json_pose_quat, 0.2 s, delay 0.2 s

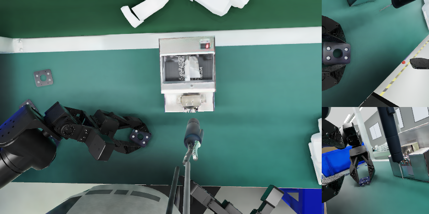R 32 -111 122, 58 79 -21, -34 0 -94, 56. L 109 8 16, -36 -62 -70, -87 50 0, 44. Camera 316 -147 853, -14 12 -98, -2 -99 -11
{"right": {"position": [0.032, -0.111, 0.122], "rotation": [0.619, -0.698, 0.342, -0.110], "gripper": 0.056}, "left": {"position": [0.109, 0.008, 0.016], "rotation": [0.336, 0.463, -0.797, 0.193], "gripper": 0.044}}

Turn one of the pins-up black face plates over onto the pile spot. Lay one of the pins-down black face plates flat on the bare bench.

{"right": {"gripper": 0.057}, "left": {"position": [0.111, 0.007, 0.014], "gripper": 0.038}}
